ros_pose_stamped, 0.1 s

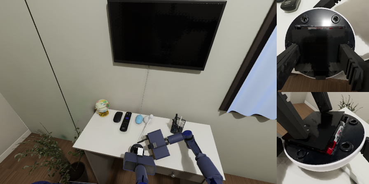R 461 -36 45, -12 93 -35, 85 28 44, 80. L 433 -11 59, 79 6 -61, -10 -97 -22, 42. Base. Camera 40 -3 783, 80 -2 -60, -2 -100 1
right_pose: {position: {x: 0.4613, y: -0.0356, z: 0.0445}, orientation: {x: -0.376, y: -0.730, z: -0.470, w: 0.324}}
right_gripper: {position: 0.0804}
left_pose: {position: {x: 0.4330, y: -0.0106, z: 0.0588}, orientation: {x: -0.892, y: 0.095, z: -0.436, w: 0.079}}
left_gripper: {position: 0.0420}
base: {forward: 0.0000, left: 0.0000, turn_left: 0.000}

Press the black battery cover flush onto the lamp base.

right_pose: {position: {x: 0.4648, y: -0.0363, z: 0.0444}, orientation: {x: -0.376, y: -0.730, z: -0.469, w: 0.326}}
right_gripper: {position: 0.0657}
left_pose: {position: {x: 0.4359, y: -0.0108, z: 0.0566}, orientation: {x: -0.891, y: 0.095, z: -0.437, w: 0.079}}
left_gripper: {position: 0.0405}
